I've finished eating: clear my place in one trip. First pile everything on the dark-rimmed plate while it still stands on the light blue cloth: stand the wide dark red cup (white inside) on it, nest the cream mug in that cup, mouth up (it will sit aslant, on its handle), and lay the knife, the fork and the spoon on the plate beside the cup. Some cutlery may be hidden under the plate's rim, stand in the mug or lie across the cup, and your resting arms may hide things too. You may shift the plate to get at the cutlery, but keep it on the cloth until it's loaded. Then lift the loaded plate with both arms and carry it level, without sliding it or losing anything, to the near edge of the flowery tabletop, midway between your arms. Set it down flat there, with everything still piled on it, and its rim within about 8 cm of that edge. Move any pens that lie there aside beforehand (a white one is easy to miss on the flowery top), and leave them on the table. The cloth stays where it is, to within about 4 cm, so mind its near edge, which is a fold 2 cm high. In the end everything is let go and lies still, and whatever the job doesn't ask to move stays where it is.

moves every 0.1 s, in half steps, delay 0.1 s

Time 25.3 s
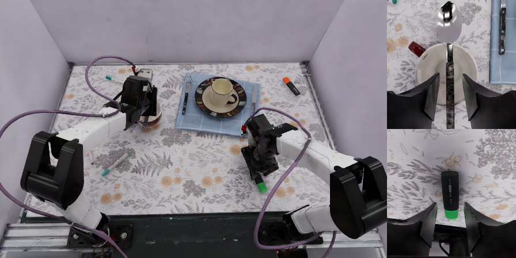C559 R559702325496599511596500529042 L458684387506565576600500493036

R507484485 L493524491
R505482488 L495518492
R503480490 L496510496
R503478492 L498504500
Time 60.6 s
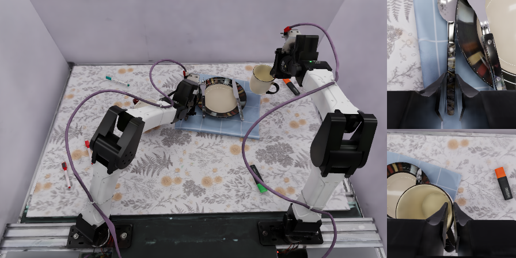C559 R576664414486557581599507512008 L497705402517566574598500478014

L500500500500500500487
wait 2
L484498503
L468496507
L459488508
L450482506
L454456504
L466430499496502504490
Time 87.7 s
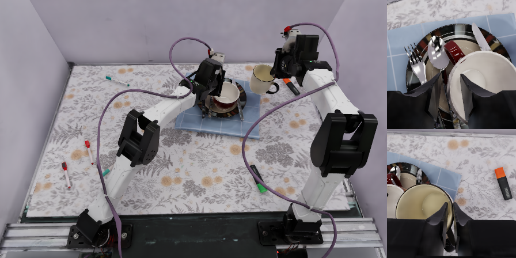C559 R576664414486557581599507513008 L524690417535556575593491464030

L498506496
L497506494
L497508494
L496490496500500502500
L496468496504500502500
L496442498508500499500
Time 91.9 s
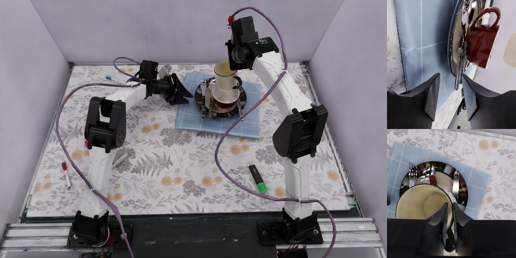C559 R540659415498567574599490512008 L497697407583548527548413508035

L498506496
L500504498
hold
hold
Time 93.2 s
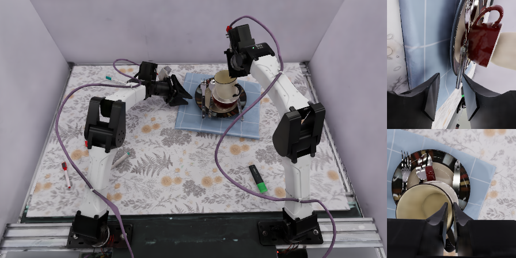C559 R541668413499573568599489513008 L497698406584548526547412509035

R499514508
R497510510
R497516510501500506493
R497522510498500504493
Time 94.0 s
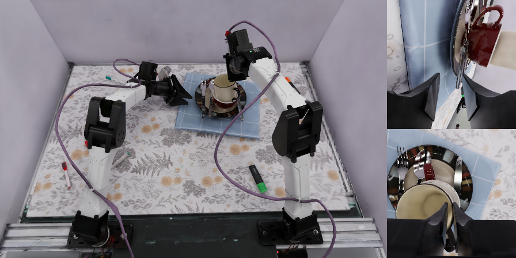C559 R541673413500575567599489513008 L497698406584548526547412509035

R499504508
R499506508
R499506506
R498506504
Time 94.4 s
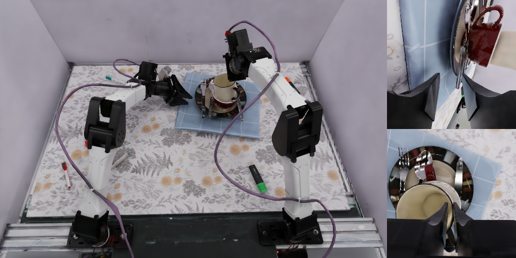C559 R540673413499574567599490513008 L497698406584548526547412509035

R498504502
hold
hold
hold
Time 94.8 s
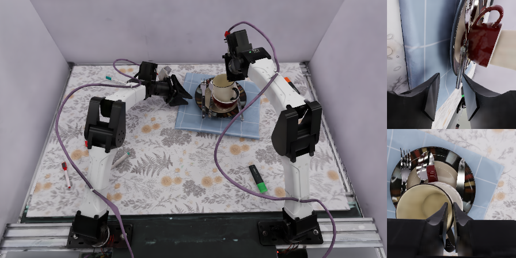C559 R539673414498574567599491514008 L497698406584548526547412509035

hold
R502498500500500500523
R502498500500500500523
R502498500500500500521
R503502494
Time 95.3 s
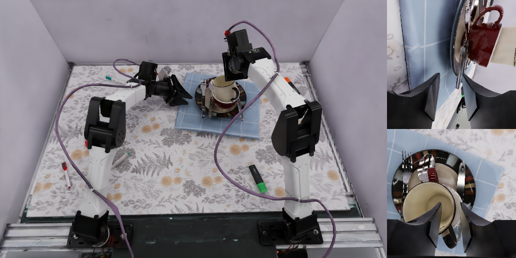C559 R539673415497573568599492513029 L497698406584548526547412509035

R503504492
R503504492
R503504492
R503504492
R503504492
R503482490
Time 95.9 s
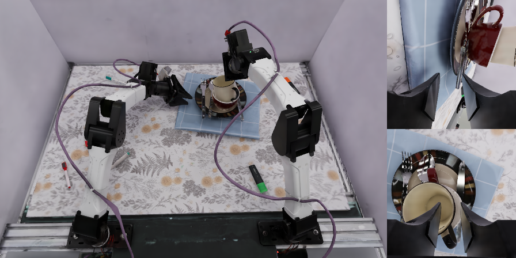C559 R539673414497573568599492513030 L497698406584548526547412509035

R503458490502500500500
R503432490506500501500
R503412490512500501500
R505406488512498505500
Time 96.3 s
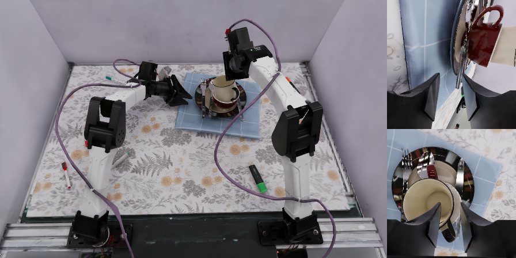C559 R540670413497574567599491513030 L497698406584548526547412510035

R509402485511498507500
R517418484504498520500
R525438486497498532500
R531466483488498541500
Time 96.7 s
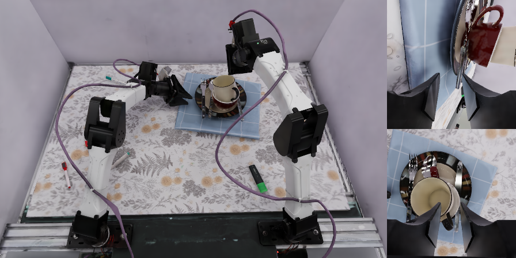C559 R541662412494573568599496514030 L497698406584548526547412510035

R531482483482496548500
R521490482481494554500
R508492481481492556500
R504502482479490558500
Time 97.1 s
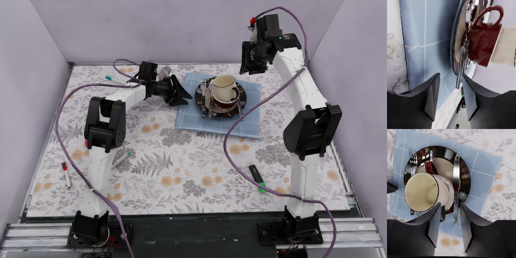C559 R550662411480576561598517510030 L497698406584548526547412510035

R502516482477490556500
R502536482475488556505
R502560482473488557505
R502588482469488559500
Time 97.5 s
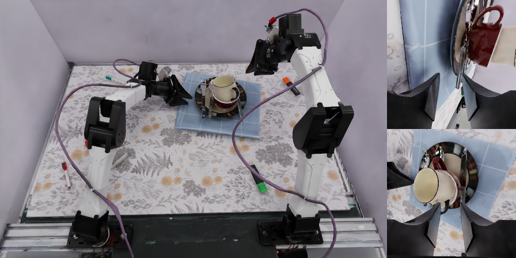C559 R555661410461573555590542509033 L497698406584548526547412510035

R503600488471488559500
R503600494475488558500
R504596496479488556500
R496570498486490545500
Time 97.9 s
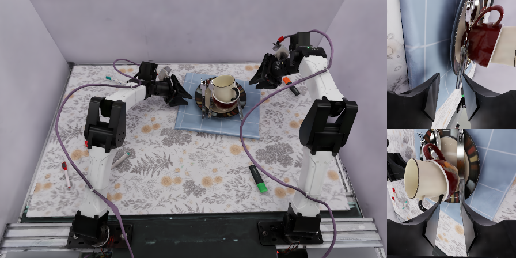C559 R559676407442569543577564501034 L496698406584548526547412510035

R494564497490490543500
R493556495491490539500
R493552495491490537500
R492544495492492529500
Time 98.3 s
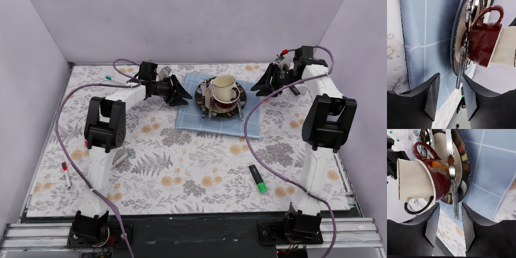C559 R562685407431561539565576496034 L496698406584548526547412510035

R493542493492492527500
R493532493494492525500
R495530492494494525500
R495528492496494520500
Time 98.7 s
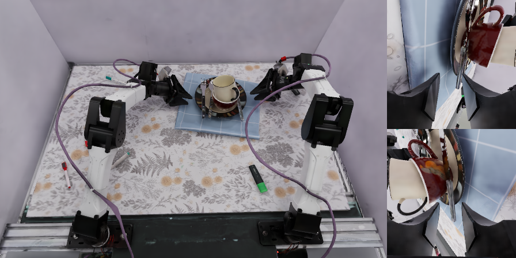C559 R562690406424555535557582494034 L496698406584548526547412510035

R495524494498494518500
R495522494497494516500
R495524494497494516500
R495528494495494516500
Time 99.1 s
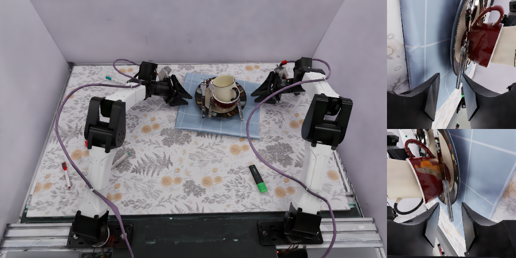C559 R563693406422552534553585492034 L496698406584548526547412510035

R495524494497494516500
R496514496499494514500
R494504499503494512500
R492498499505494510500
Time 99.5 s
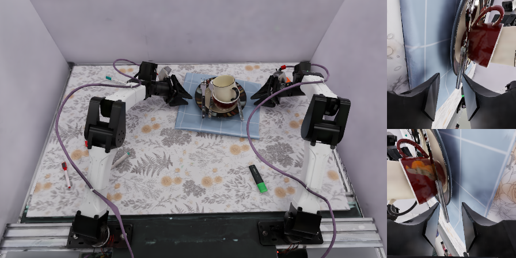C559 R564697405420550532550586489034 L496698406584548526547412510035

R492498499505494510500
R492498499505494508500
R492500499505494508500
R494500499503494506500
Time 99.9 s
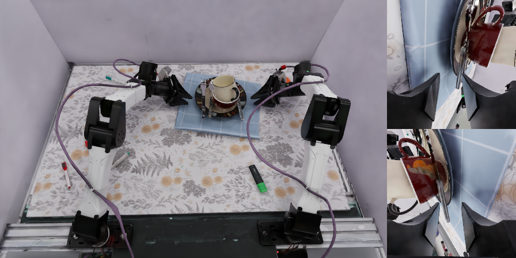C559 R563696405419549532548587490034 L496698406584548526547412510035

R496502498503496506500
hold
R498500496
R498502496
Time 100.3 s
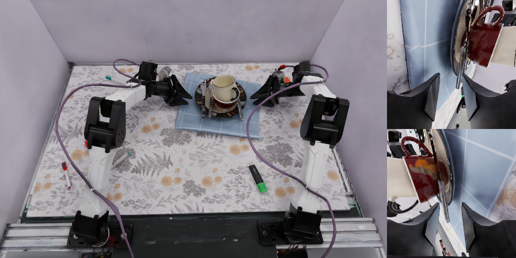C559 R563696406417546531546588493034 L496698406584548526547412510035

R500502496
R500504496
R502504496
R500504496
R500504496
R500504496
hold
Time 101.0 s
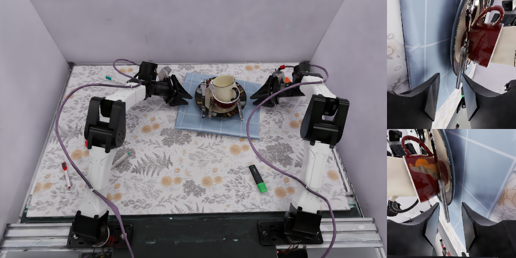C559 R563697405417546531546589492034 L496698406584548526547412510035

hold
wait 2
R487506507 L517504507502500502500
R475512510 L529510512504500502500
R475512512 L527510514
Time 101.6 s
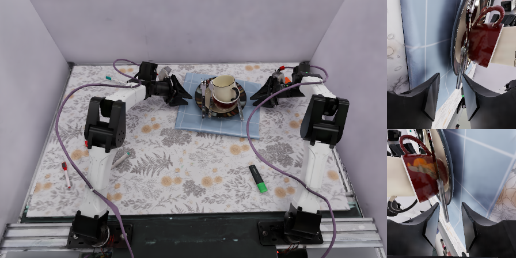C559 R563697405417546531545589492034 L497699407584548526547412510035

R469512515 L535508513
R463510515 L535500511
R467510513 L531492513506502497500
R471512513 L527492514506500497500
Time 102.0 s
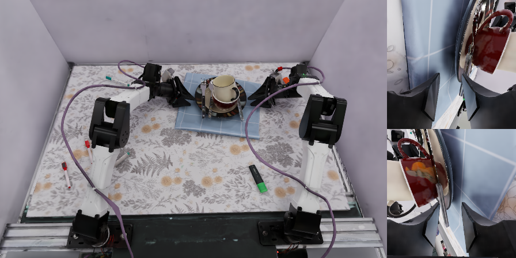C559 R560699406416545531545589492034 L500702408583549526548413510035

R475510514 L525494514506500497500
R477512514 L525496512
R479514512 L525494512506500497500
R477518510498502496488 L525494512506500497487
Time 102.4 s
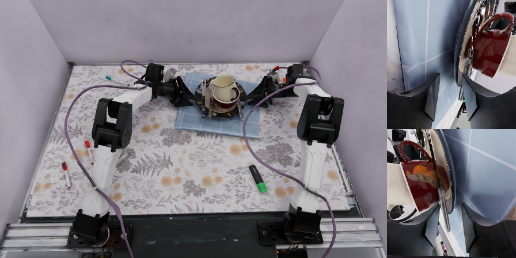C559 R557699407416544532544589492034 L502703408583549526548413511035

R477520510497502494488 L525496512506500499487
R481520510497502494491 L523494512506500499490
R485518509 L519492510506500499500
R489516507 L515490507506502497500
